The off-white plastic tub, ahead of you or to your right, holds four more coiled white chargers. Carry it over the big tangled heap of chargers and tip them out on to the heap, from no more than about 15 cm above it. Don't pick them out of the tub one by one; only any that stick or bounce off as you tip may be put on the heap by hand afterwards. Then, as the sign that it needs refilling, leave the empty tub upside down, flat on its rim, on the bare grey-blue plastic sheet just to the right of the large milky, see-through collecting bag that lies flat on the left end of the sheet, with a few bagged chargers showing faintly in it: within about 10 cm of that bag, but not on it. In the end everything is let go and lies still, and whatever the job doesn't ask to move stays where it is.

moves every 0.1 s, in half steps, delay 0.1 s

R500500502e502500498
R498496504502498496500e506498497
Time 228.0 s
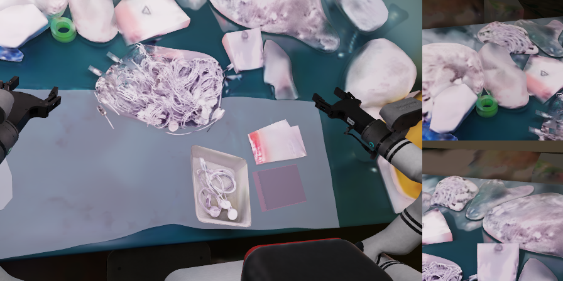C568 R616657330471557577594500534064e625647232 L456660316514559579598500482065e465647218

R493492507507494493500e511498491
R491490511511492489500e517496486
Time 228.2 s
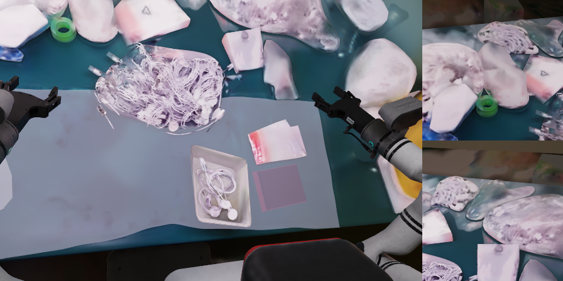C568 R615657330471556577594499535064e625647232 L456660316514559579598500482065e465647218

R487488511512488485500e524494480
R479488510514486483500e530490477
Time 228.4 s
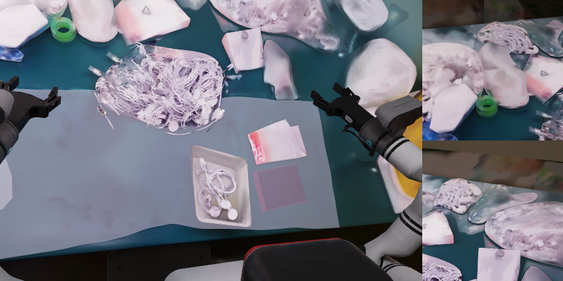C568 R614656332471554579592493539064e627647230 L456660316514559579598500482065e465647218

R471490509516484481500e533488471
R462496502516482483500e535486467
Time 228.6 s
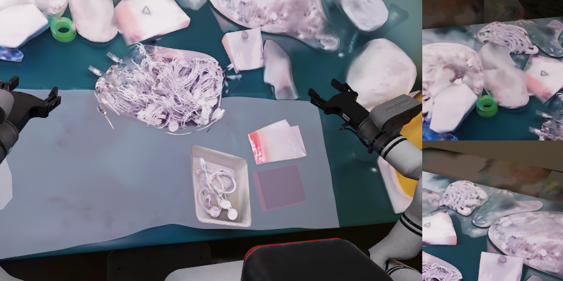C568 R611655333469552580589485543064e631646227 L456660316514559579598500482065e465647218

R454502493516478485500e538482464
R445510485514476485500e540478460
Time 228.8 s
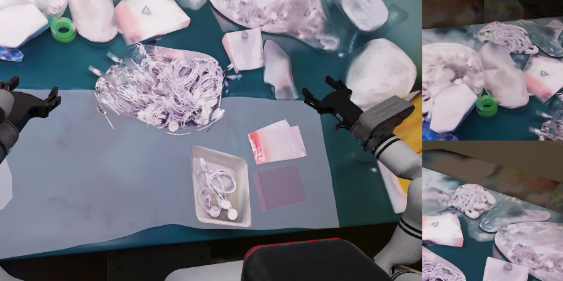C568 R606654333466549580584478549064e634644224 L456660316514559579598500482065e465647218

R440520474511478489500e540474458
R433526461511476493500e541470454
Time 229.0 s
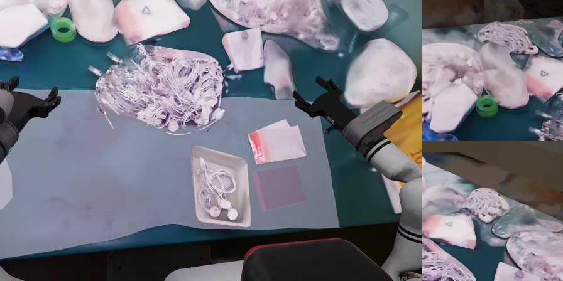C568 R601655332463547580580473553064e637643221 L456660316514559579598500482065e465647218

R435534447506478497500e539466450
R436540433504480502500e537462449
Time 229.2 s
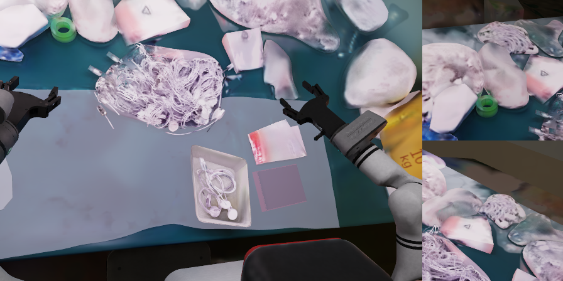C568 R591659327455545577573469561064e642639215 L456660316514559579598500482065e465647218

R437542423502482504500e535458447
R446546412497486510500e533456449
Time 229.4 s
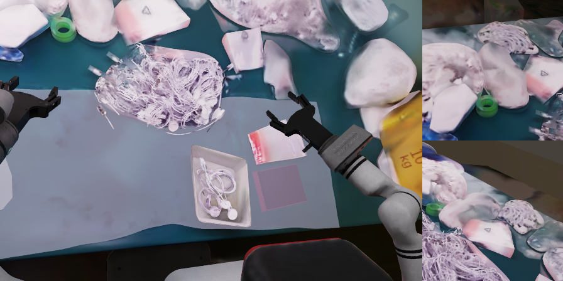C568 R584663320449543574569469566064e645635210 L456660316514559579598500482065e465647218

R455542407495490512500e529452449
R469542403488498515500e527450450
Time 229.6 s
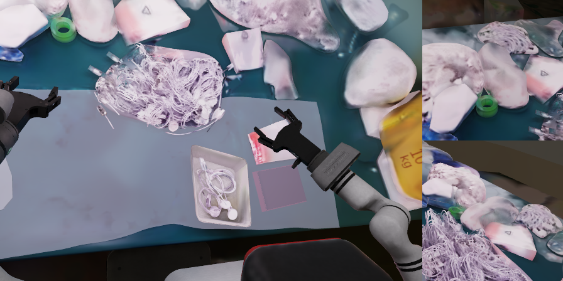C568 R578667310443542571566472570064e649631205 L456660316514559579598500482065e465647218

R478538401486502515500e523446454
R490536402484508515500e520446456
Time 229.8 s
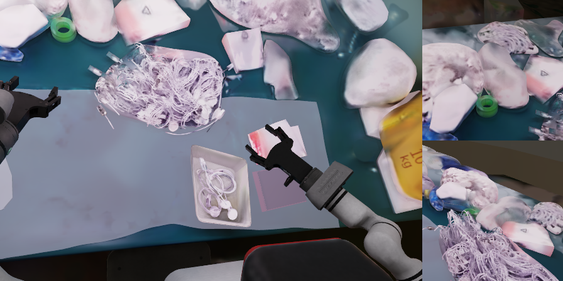C568 R574671300440542569567479571064e651626200 L456660316514559579598500482065e465647218

R499532403483512512500e516446459
R509528408483516510500e514446461
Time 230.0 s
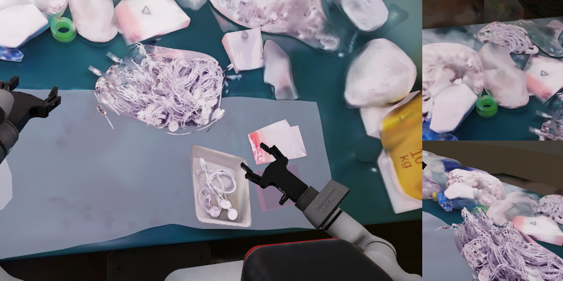C568 R573675290440542568570487570064e653621196 L456660316514559579598500482065e465647218

R517526413483518508500e513446469
R530528419477524510500e509448473
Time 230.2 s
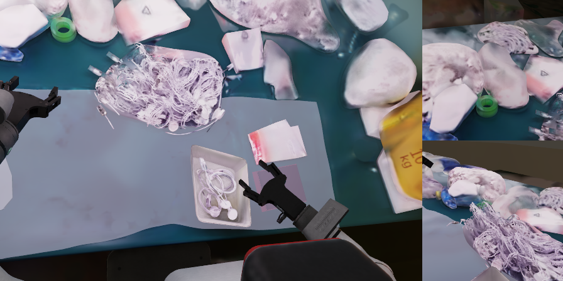C568 R573678281442544568574493567064e654615192 L456660316514559579598500482065e465647218

R530522423481520504500e507452475
R533520429482520502500e504456478
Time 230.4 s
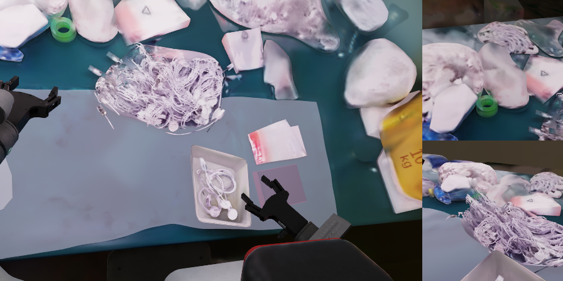C568 R576680272446548569579500561064e655611189 L456660316514559579598500482065e465647218

R532516437482520500500e502460482
R529514447484518498500e501466486
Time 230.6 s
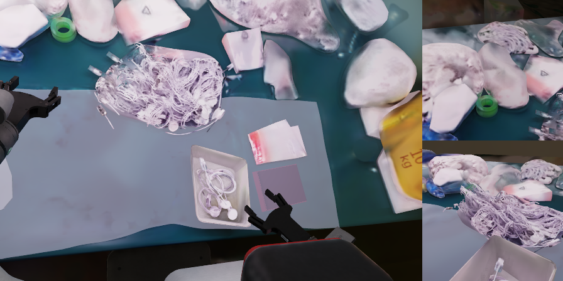C568 R579682265450552570583505556064e655606187 L456660316514559579598500482065e465647218

R526512456486514499500e501474490
R521508468490510499500e501480494
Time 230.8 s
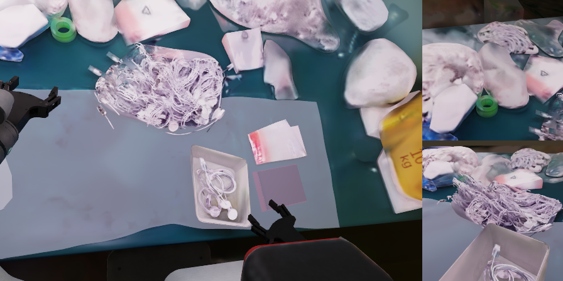C568 R581684260455556570586507550064e655603186 L456660316514559579598500482065e465647218

R512504481494506499500e500488496
R505500492e500496498
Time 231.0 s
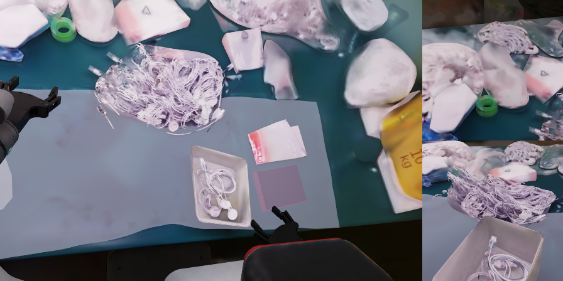C568 R583684257457558569588508548064e655602186 L456660316514559579598500482065e465647218

hold
hold
